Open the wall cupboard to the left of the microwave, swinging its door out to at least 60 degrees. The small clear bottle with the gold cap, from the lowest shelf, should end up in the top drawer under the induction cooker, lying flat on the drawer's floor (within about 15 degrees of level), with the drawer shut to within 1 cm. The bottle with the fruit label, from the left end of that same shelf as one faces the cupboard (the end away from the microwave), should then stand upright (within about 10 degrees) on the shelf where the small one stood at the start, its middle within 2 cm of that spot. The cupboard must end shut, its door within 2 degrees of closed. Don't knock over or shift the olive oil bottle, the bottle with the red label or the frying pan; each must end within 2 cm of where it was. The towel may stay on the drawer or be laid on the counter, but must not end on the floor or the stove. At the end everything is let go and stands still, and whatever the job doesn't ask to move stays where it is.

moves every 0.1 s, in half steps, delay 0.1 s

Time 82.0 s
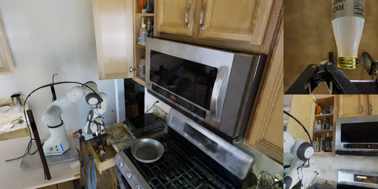C524 R411809590523591467415502447053e408640568

R507354489503510497460
R503332472507518496460
R498324456508524493460
R482358432510532492469
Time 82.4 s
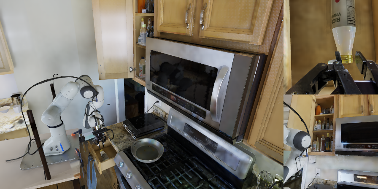C524 R412790590521592467411504455022e398625565

R467392414510540492478
R465434425508532493487
R456460426508538493500
R452478425510544492500
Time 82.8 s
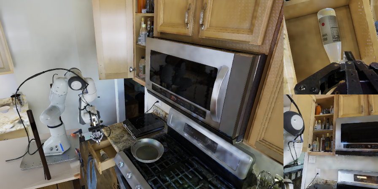C524 R408778579518593467405508470000e385611560

R461486441510536492500
R463488434512538492500
R462488430514542491500
R470490442512534492500
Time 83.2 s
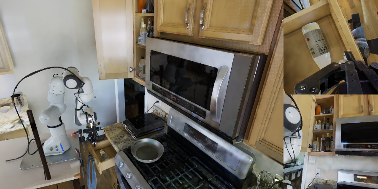C524 R401777570514593467401511490000e381608556

R468500437512538492500
R466508435513542489500
R475510451512534492500
R484528470511526494500
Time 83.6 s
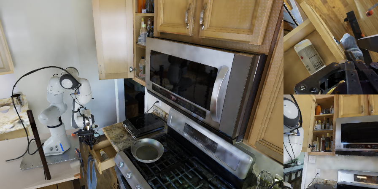C524 R396777562511594468401514506000e380608553

R494542489509518497500
R500552500508516497500
R505558503506514498500
R509556501506512498500
